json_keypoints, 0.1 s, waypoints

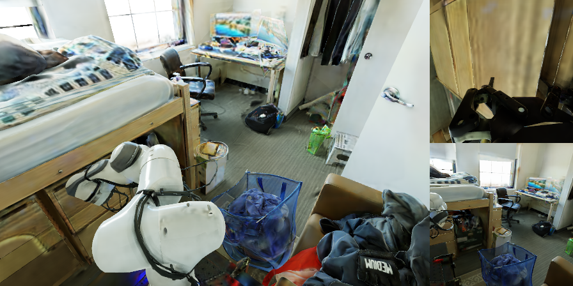R 166 807 664, -1 83 -56, 0 56 83, 89. Camera -141 -230 1526, 66 47 -59, 58 -81 0
{"arm": {"points": [166.4, 708.0, 731.6, 165.8, 776.3, 618.8, 165.3, 837.9, 709.0]}}

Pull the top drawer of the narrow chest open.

{"arm": {"points": [165.1, 690.2, 710.0, 165.6, 755.0, 595.3, 165.7, 819.2, 683.2]}}
